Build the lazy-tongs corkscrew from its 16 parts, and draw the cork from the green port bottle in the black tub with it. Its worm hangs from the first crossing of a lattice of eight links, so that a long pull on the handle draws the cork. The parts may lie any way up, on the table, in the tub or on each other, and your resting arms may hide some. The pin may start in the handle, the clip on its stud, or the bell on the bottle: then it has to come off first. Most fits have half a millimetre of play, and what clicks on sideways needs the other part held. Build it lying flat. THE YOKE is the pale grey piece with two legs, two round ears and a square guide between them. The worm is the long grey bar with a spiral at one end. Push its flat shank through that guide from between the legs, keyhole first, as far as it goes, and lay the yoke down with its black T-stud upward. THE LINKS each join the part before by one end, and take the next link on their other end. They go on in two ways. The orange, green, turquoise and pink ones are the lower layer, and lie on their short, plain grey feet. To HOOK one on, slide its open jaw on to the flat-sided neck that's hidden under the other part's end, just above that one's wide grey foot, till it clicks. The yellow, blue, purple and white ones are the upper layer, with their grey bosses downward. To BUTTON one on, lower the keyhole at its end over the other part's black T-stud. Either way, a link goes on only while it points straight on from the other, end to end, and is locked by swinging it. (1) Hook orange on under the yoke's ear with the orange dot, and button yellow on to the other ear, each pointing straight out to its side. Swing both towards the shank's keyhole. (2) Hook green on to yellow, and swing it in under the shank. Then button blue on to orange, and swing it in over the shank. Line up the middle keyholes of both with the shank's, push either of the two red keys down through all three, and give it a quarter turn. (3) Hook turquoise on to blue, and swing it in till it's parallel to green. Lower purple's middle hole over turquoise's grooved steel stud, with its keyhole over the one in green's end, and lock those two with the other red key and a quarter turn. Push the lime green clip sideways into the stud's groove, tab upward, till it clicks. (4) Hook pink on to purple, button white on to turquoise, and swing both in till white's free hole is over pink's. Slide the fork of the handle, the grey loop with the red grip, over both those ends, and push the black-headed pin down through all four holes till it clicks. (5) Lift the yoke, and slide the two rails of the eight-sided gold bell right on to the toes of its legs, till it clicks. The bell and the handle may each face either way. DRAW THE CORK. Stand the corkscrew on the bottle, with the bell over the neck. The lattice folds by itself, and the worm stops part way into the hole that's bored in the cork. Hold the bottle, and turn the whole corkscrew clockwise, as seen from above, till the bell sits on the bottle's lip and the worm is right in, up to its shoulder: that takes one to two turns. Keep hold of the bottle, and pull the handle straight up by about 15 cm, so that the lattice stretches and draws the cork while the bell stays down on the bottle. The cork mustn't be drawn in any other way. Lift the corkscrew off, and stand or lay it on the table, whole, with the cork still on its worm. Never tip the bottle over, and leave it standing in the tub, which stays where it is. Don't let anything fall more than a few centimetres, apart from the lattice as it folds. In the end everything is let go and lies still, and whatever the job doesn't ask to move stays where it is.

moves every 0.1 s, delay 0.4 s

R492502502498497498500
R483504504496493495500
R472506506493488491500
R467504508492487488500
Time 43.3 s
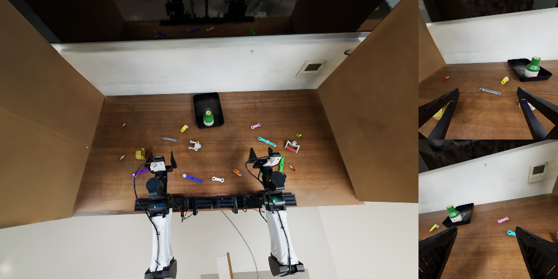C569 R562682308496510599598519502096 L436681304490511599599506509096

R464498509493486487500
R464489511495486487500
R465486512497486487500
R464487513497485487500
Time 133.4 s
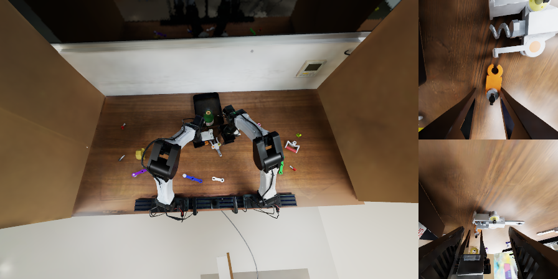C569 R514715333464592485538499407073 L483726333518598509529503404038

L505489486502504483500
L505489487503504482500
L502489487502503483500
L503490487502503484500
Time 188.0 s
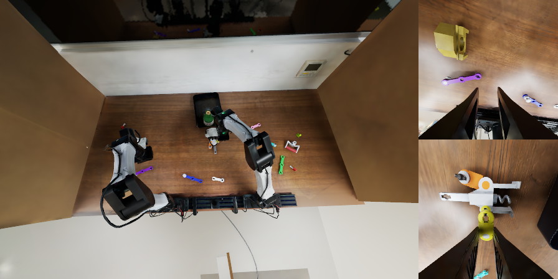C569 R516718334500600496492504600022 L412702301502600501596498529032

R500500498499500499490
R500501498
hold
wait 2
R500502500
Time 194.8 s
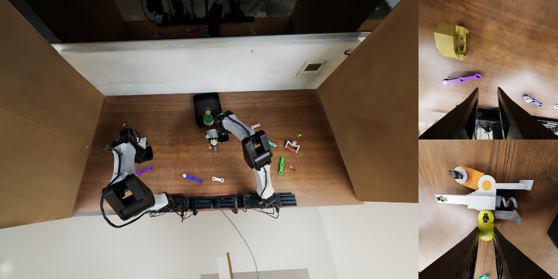C569 R517722334502600492492508599022 L412702301502600501596498529031

R499499499501508501490
R499499499501505501490
R500499498500500500490
R500500498
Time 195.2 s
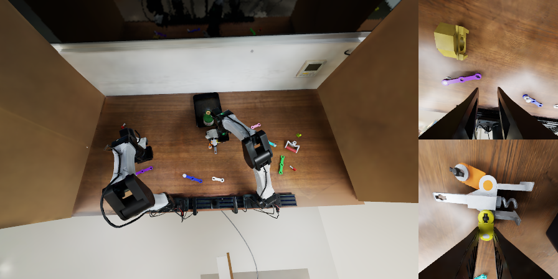C569 R517722334502600493489507599022 L412702301501600501596498529031

R500502498
R500502498
R500502498
R500502498
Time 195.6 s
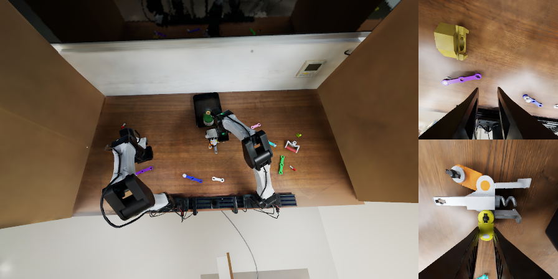C569 R517722334502600494492506599022 L412702301501600501596498529031

R500502498
R500502497
R501501497
R500500497
R500499499
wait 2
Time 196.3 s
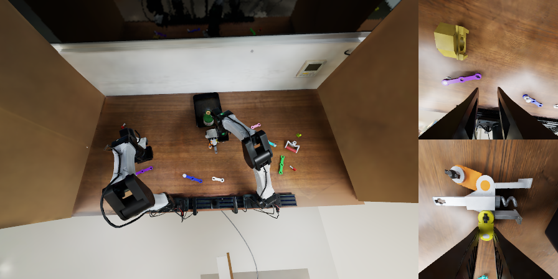C569 R517722334502600494492506599022 L412702301501600501596498529031

R500499502500494500490
R501499505500489500490
R500499504500493500490
R499499505501500500490
R499499504501506501490
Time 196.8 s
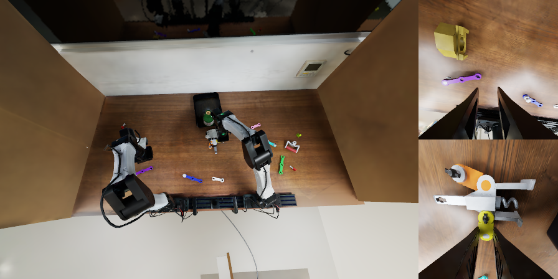C569 R517722334502600494491506599022 L412702301501600501596498529031

R499499503501509501490
R500499503500505500490
R500499504500500500490
R500499504
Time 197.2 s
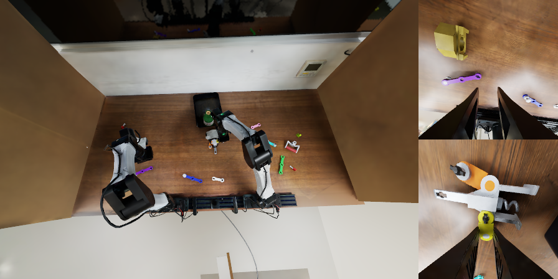C569 R517722334502600494485507599022 L412702301501600501596498529031

R500499505
R500499505
R500499505
R500499505
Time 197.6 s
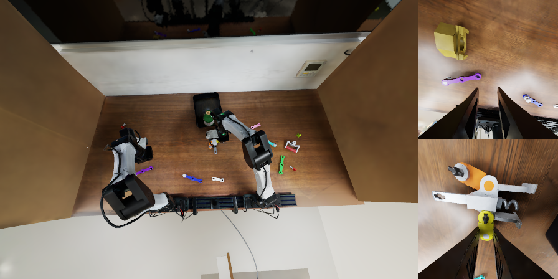C569 R517722334502600494487507599022 L412702301501600501596498529031

R499499505
R498499504
R499501502
R500502500
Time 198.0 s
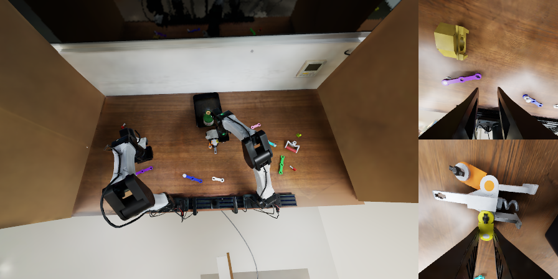C569 R517722334502600494486506599022 L412702301501600501596498529031

R500503499
R500503499
R500503500
R501503500
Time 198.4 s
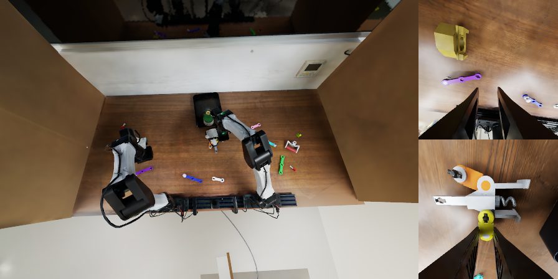C569 R516722335501600495486505599022 L412702301501600501596498529031

R500503499
R501503498
R501503498
R501502499
R500500499
R500497499
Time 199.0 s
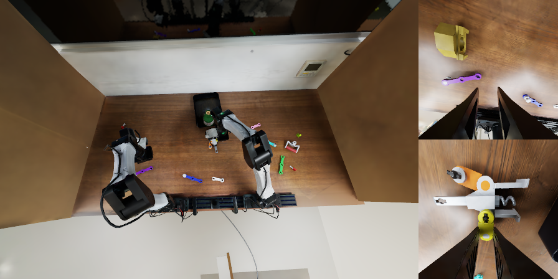C569 R516721336501600495486505599022 L412702301501600501596498529031

R500494500
R499493501
R499492501
R499491501
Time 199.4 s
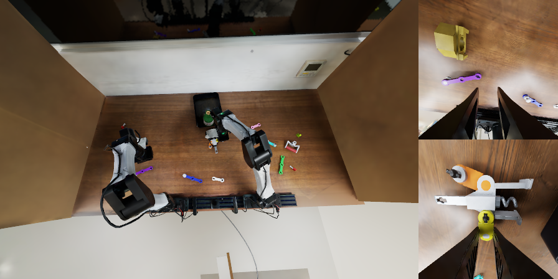C569 R516722335502600494486506599022 L412702301501600501596498529031

R499492502
R499493502
R499494502
R499495501
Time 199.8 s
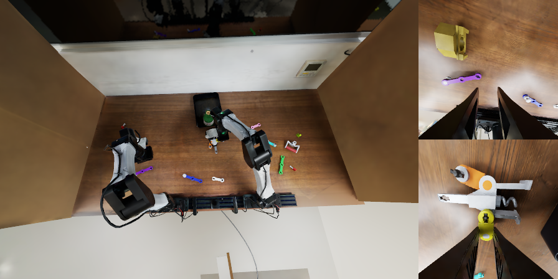C569 R517721335502600494486507599022 L412702301501600501596498529031

R499495501
R499495501
R499495501
R500495501
